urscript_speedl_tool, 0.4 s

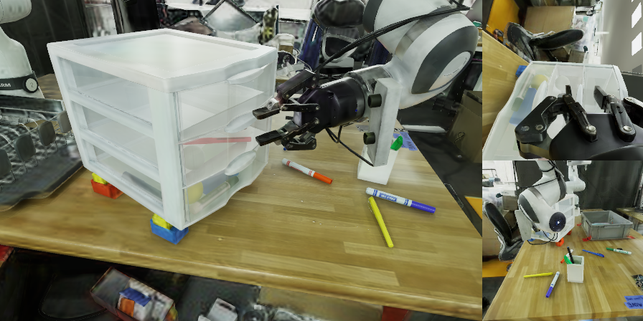R 41 204 419, -92 19 -35, -17 -98 -7, 38. Camera 415, 2 54 84, 100 -3 0

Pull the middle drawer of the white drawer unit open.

speedl(in_tool([0.000, 0.000, 0.000, 0.00, 0.00, 0.01]), a=5)
rq_move(140)
